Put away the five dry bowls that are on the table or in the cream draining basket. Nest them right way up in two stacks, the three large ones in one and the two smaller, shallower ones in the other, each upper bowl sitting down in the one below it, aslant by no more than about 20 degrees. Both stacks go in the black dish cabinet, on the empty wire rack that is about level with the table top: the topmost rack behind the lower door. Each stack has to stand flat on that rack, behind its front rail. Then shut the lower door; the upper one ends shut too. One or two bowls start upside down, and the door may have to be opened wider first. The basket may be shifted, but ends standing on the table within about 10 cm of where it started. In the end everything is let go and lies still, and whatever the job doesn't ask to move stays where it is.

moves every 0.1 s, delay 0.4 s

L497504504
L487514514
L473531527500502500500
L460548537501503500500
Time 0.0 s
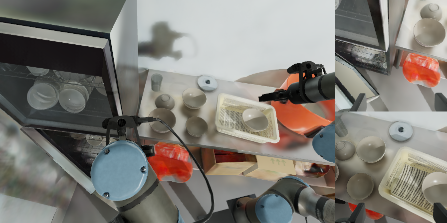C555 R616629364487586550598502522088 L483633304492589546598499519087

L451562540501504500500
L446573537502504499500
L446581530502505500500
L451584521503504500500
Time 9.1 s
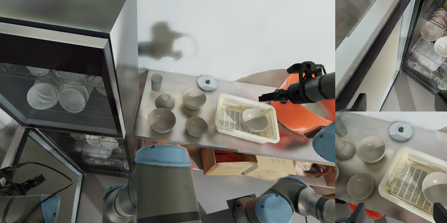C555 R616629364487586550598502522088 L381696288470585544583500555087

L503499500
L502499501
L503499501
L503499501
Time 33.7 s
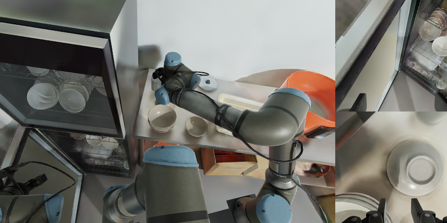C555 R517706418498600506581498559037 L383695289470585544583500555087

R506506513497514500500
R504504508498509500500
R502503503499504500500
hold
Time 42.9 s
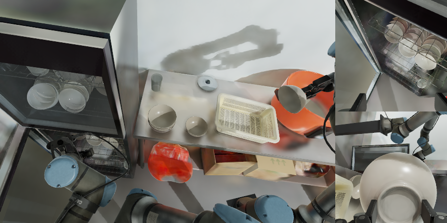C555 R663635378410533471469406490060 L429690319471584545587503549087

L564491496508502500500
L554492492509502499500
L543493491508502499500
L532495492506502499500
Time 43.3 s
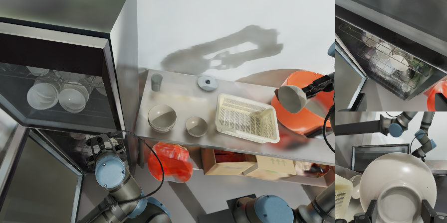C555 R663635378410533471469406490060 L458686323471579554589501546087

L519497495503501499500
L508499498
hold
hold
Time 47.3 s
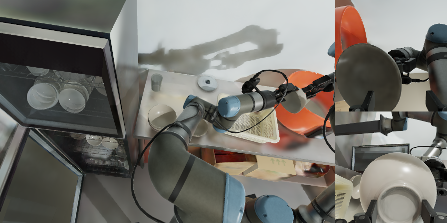C555 R663635378410533471469406490060 L643624371594501533503400496053

L514500505
L509501504
L506500502
L504501502
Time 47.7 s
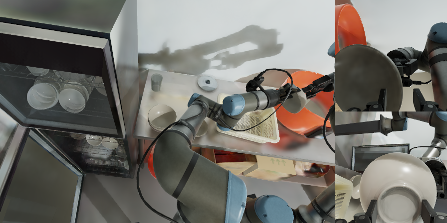C555 R663635378410533471469406490060 L648624373594501533503400495038

L504500501500500500462
L503501501500500500462
L501500501500500500463
L500500501500500500480
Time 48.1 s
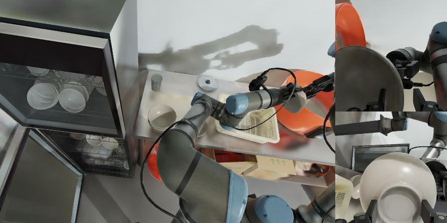C555 R663635378410533471469406490060 L651624374594501533503400495038

L500501501499500500495
L500501501499500500495
L500501501499500500495
hold
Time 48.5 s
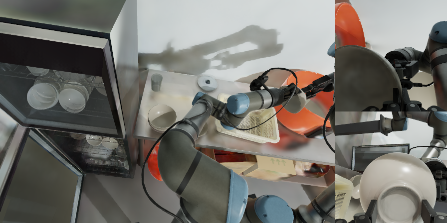C555 R663635378410533471469406490060 L652623374594501533503400495006

R500499500500500500529
R501499500500500500529
R501499500500500500529
R501500501500500500522
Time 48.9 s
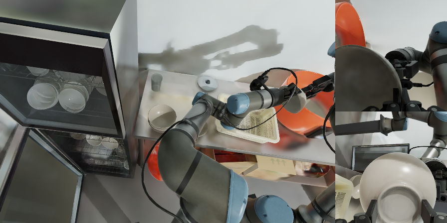C555 R663635378410533471469406490060 L652623374594501533503400496006

R500501501500500500511 L496499499
L493498498
L492497497
L494493497
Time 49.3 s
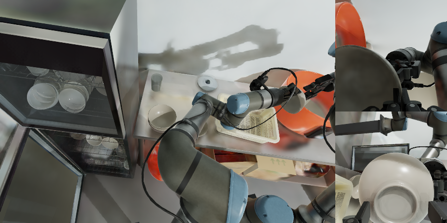C555 R663635378410533471469406490088 L652624374594501533503400496005

L496492498
L497491498
L498493498
R502495500 L497490498
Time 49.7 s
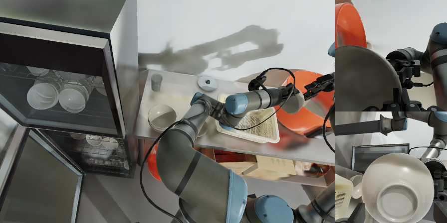C555 R663635378410533471469406490088 L650624374594501533503400496005

R503490501 L496488498
R505486501 L495485498
R505486501 L495485497
R504491500 L497489498
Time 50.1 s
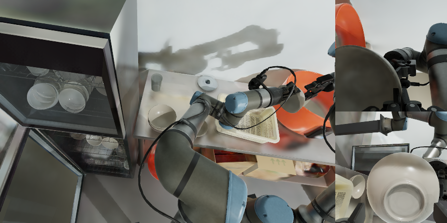C555 R663635378410533471469406490088 L649621373594501533503400496005

R502497500 L498494499
L500498499
L500498499
L500498499
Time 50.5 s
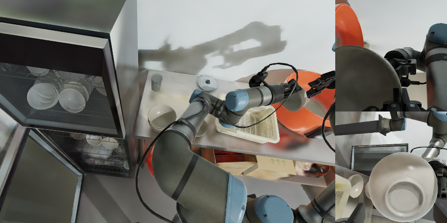C555 R665630379410533471469406490088 L647617373594501533503400496005

L500498499
L500498499
L500498499
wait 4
L499501502499499501495
L498505508496498501495
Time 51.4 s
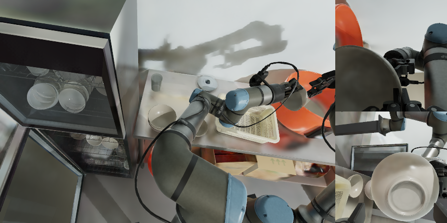C555 R665630379410533471469406490088 L647617372594501533503400496005

L495511516492497502495
L492519525486495503495
L488526533482493505495
L485532538477492505495
L480536541475490506495
L476542544471488506495
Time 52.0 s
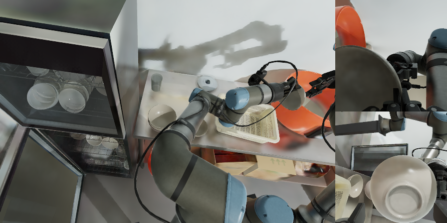C555 R665630379410533471469406490088 L646619377593506536505400505005

L471550544469486507495
L465552542467485507495
L459558539466483508495
L454561535464481508495
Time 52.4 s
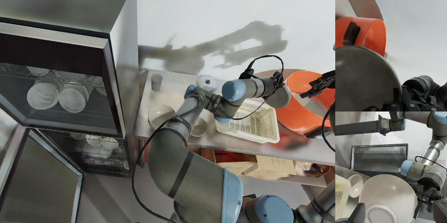C555 R665630379410533471469406490088 L639632391587525542509407536005

L450563528464480509495
L446563521463479509495
L442562513464479510495
L440559506464478510495
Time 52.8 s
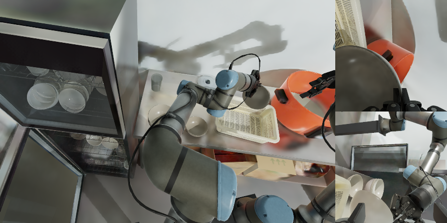C555 R665630379410533471469406490088 L625652405575551543505432573005

L439556498466478511495
L439551491467478511495
L440546485468479511495
L443538480470480511495
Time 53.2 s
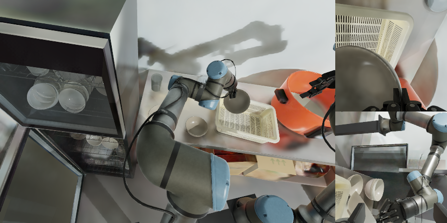C555 R665630379410533471469406490088 L604674410557576530487472595005

L446533477472482511495
L450527475475483511495
L455521475477485510495
L461517475480486509495
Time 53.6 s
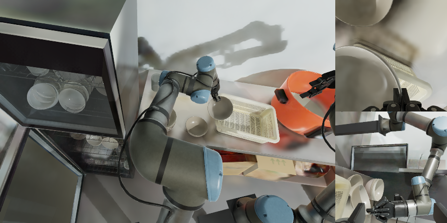C555 R665630379410533471469406490088 L582690405540591508463508592005

L467512477483489508495
L473509481486491507495
L480506485490494505495
L488504491494496503495
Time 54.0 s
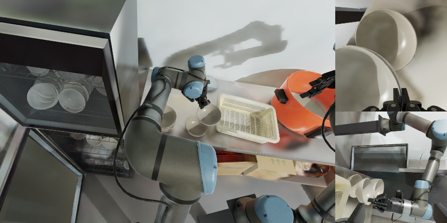C555 R665630379410533471469406490088 L566698395529595487443528578005

L494504496497498501495
L498501498
hold
hold
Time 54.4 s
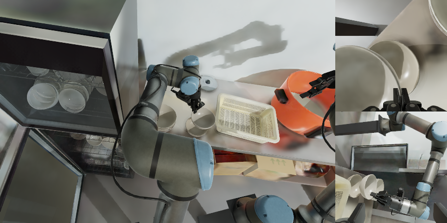C555 R665630379410533471469406490088 L558701390524594476435534568005

hold
L499507503
L498512506
L499511505
L499511503
L499513503
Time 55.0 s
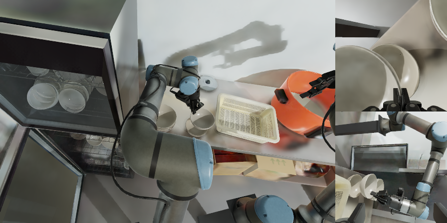C555 R665630379410533471469406490088 L558701389524594475434534567005

L499518502
L499518500
L500513499
L500513499
